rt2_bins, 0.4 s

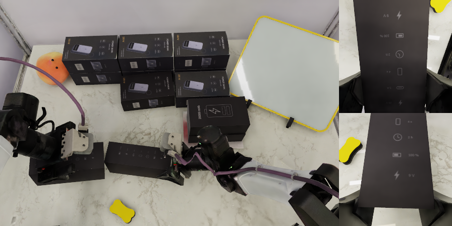R 220 28 81, 8 93 -36, 100 -9 -2, 58. L 205 276 156, 6 -43 -90, -99 -17 1, 74. Camera -14 -11 850, 46 2 -89, 1 -100 -2

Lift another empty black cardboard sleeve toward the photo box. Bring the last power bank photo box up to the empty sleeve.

0 128 128 128 128 128 128 122 136 121 119 128 127 125 41
